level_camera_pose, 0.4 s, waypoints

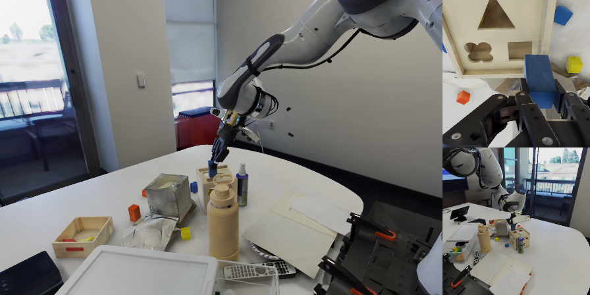R -37 389 840, -40 91 -9, 22 0 -98, 30. Camera 595, -1 36 93, 100 2 0
R491597460460591491522500402030

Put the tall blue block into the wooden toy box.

R488599465461591488528500404000
